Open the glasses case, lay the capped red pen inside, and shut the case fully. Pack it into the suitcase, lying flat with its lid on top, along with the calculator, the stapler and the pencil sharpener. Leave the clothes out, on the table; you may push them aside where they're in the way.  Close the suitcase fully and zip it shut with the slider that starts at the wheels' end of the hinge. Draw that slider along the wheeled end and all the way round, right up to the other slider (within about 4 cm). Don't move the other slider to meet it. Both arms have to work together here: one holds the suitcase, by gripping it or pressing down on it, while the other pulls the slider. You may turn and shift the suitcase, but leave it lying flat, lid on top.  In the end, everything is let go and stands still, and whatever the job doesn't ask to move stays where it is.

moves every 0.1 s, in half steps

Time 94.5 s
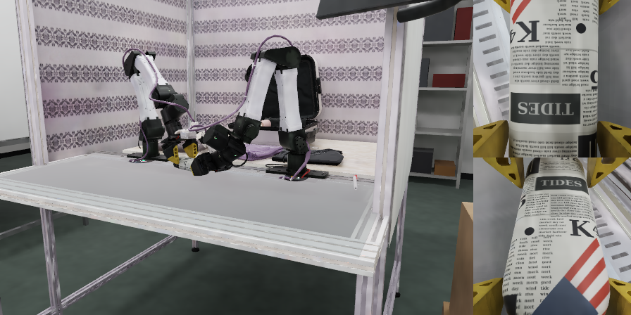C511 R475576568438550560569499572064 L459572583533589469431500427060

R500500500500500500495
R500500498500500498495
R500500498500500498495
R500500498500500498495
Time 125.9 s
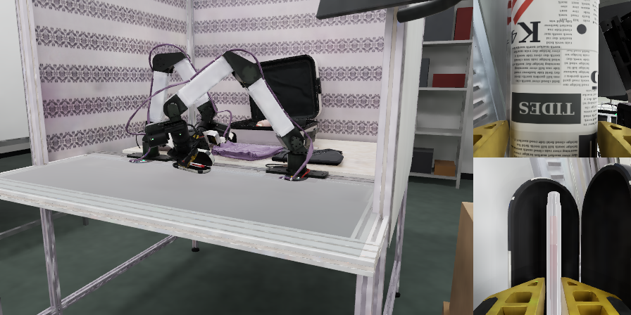C511 R463573578506573568555441559009 L462566585479540411471410467060

R500512502493502507500
R500512502495504505500
R500512502495504505500
R500510502494504503500
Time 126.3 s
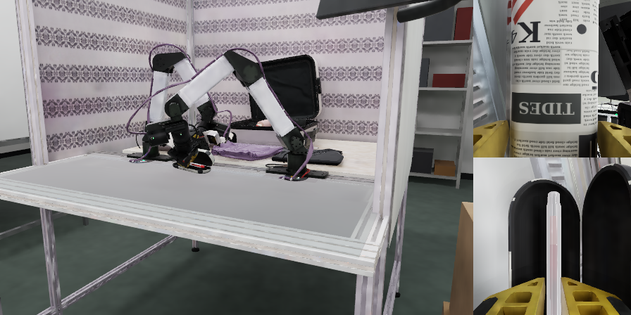C511 R463573578505573568555442559009 L462566585479540411471410467060

R500510502494504503500
R500510502494504503500
R500510502494504503500
R500510502494504503500
R500510502494504503500
R500510502494504503509
R500510502494504503509
R500512502494504503507
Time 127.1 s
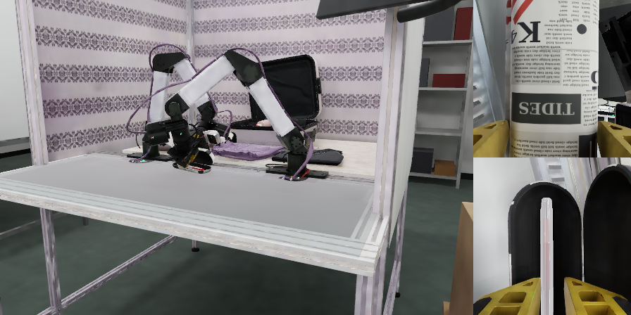C511 R463572578504574567556442560015 L462565585479538410473409468060

R502514502 L503506504
R502514502 L502506502
R502512502 L500506502
R496496488496502503500 L500506502
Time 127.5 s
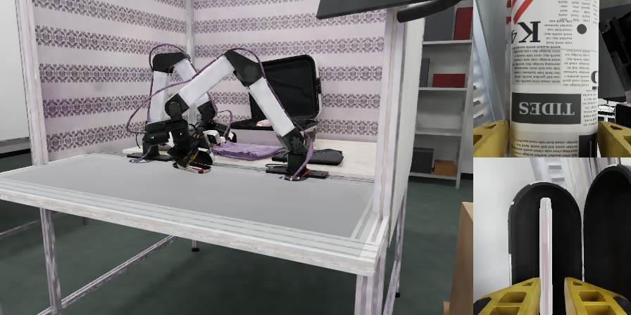C511 R463572578504574567556442560015 L462565585479538410473409468060

R490478475 L500506502
R490454437501496508500 L500506502
R490430400508492513500 L500504502
R495440410508492509500
